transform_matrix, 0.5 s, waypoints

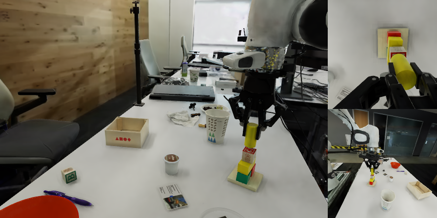R 372 16 150, 0 0 -100, -94 35 0, 29. Camera 448 577 400, 26 -90 -34, -96 -28 1
matrix: -0.349 -0.937 -0.003 0.372 -0.937 0.349 -0.002 0.016 0.003 0.002 -1.000 0.150; gripper: 0.029

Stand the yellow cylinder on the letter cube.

matrix: -0.348 -0.937 -0.003 0.369 -0.937 0.348 -0.003 0.015 0.003 0.002 -1.000 0.141; gripper: 0.000
